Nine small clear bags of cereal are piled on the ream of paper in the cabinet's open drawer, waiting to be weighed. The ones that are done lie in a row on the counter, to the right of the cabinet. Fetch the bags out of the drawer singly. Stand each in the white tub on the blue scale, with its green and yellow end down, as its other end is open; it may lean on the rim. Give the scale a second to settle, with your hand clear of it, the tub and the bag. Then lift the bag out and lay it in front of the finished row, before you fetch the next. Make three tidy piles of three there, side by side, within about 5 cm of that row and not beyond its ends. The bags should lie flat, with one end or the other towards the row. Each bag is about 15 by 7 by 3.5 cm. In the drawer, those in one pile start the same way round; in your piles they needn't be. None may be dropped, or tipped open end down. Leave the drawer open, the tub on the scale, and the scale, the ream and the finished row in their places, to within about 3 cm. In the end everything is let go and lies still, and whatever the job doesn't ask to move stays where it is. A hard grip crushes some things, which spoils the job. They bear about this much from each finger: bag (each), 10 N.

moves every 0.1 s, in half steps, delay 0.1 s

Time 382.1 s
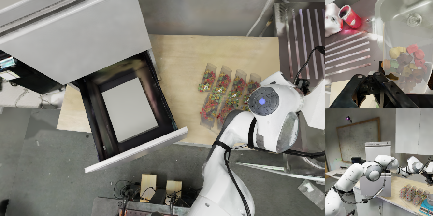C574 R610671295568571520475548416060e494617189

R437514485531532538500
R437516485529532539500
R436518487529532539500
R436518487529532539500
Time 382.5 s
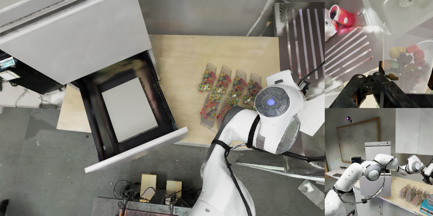C574 R605673295559577523454556431060e493615188

R436518487527534538500
R437518485526534540500
R436516487524536539500
R436516487523536541500
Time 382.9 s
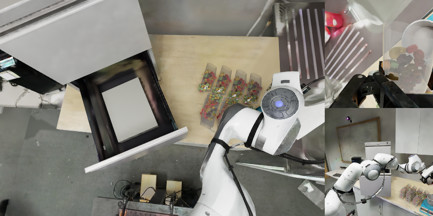C574 R600675295550583525433555450060e493614187

R436516487523536541500
R435516489521536540500
R436518487521536540500
R434520486520536539500
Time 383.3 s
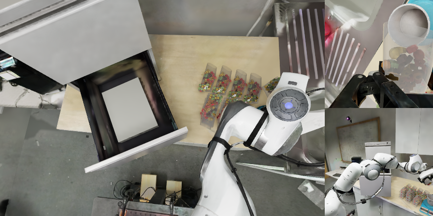C574 R595678295541587527417548472060e493613186

R434522486519536540500
R434522486519536540500
R434524486516536541500
R434524486516538541500
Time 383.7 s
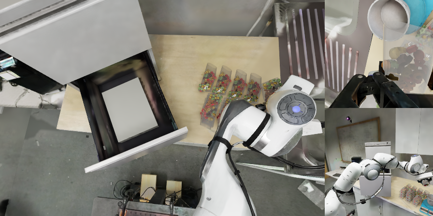C574 R590682295531591529406534494060e493612185

R434528486514538540500
R434530486513538542500
R432544482511538541500
R433556481511538541500
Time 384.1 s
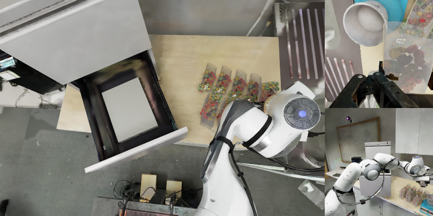C574 R585687295521593531403516517060e494612185

R439572477507528532500
R449582476505518524500
R460578477505510516500
R465578473506504510500
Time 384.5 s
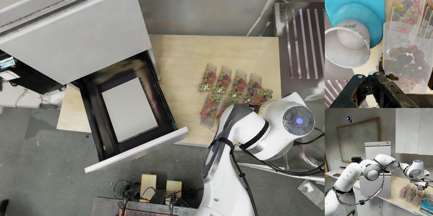C574 R580699292513594531405503530060e494612184

R467574470505500507500
R468564471504500505500
R468554475
R470544481503496502500
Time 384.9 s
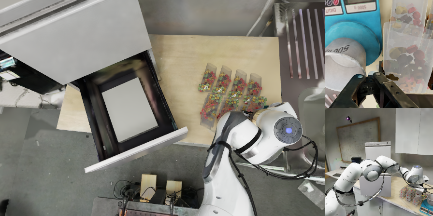C574 R578710288512594531405502532060e495613184

R472536484503496502500
R476530486503494504500
R478520490503494504500
R481516494503494502500
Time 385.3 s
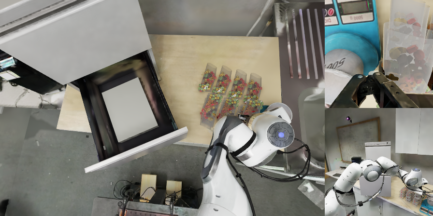C574 R577715286512595530406501533060e496613184

R481516496503494502500
R481518496503494502500
R481520496503494502500
R481522496503494502500
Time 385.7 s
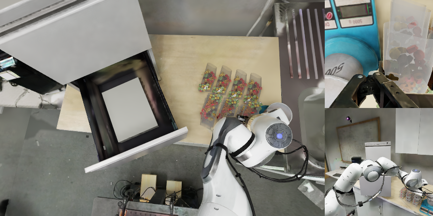C574 R577717286512595530406501533060e496613184

R483516497503494502500
R483510497503494502500
R485504498503494502500
R485500498503494502500
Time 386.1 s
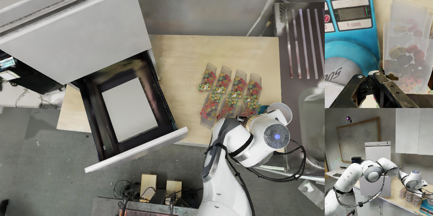C574 R577719286512595530406501533060e496614184

R485500498503494502500
R485500498503494502500
R485500498503494502500
R487498495
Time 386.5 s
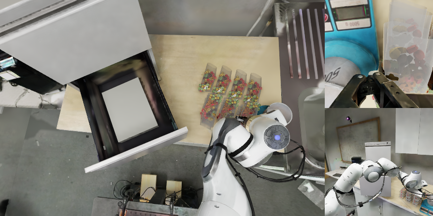C574 R576720286511594532405500532060e496614184

R491496495
R494494494
R496492495
R497494498
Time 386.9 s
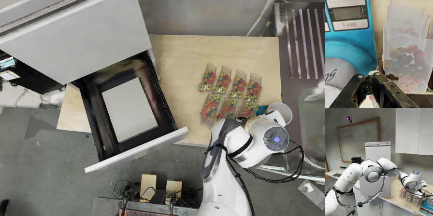C574 R575720286510594533405500530060e496613183

R497496498
hold
hold
hold
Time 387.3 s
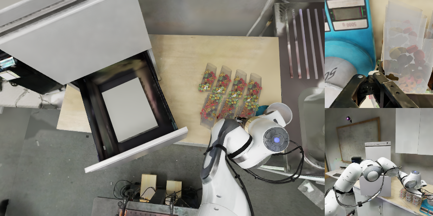C574 R574719285510594533405500530060e496613183

hold
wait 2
R502500501500500500514
R502500501500500500514
R502500501500500500512
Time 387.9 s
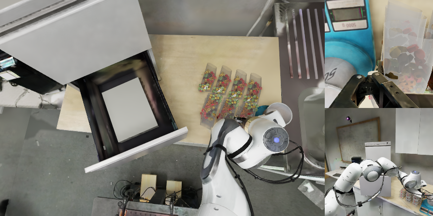C574 R574719285510594532405500530072e496613183

hold
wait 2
R502486501
R502470501
R502446501
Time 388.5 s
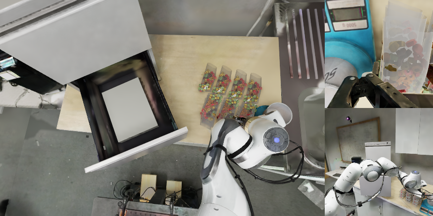C574 R575718285510594533405500530075e495612183

R500428500
R497396489499500502513
R497372480498500503513
R497362464496500503512
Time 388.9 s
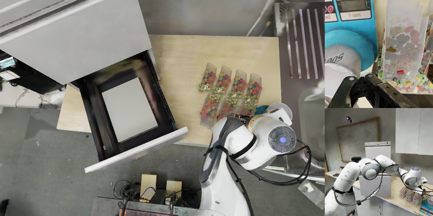C574 R576706285511593534405501530086e493607180

R496358450
R495368435
R495376424
R493388411
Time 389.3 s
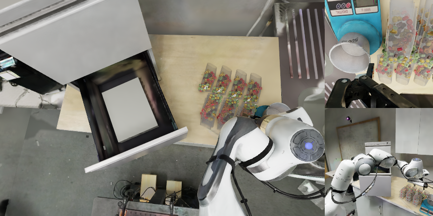C574 R577683279512593533405501531088e487599173

R491394401
R489432425
R486466451
R484494475
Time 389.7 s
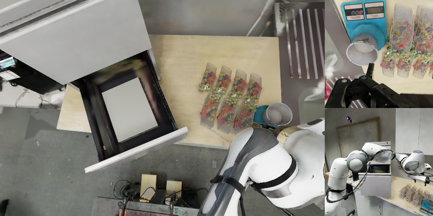C574 R578669268512594533405501531088e483593167

R485510489
R490512494
R493508496
R495502497
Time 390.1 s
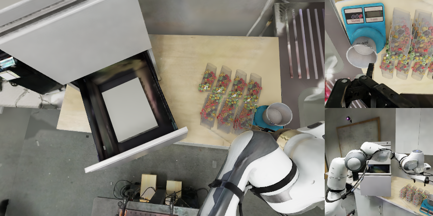C574 R576670266511594532405500530088e481592166

hold
hold
hold
hold
hold
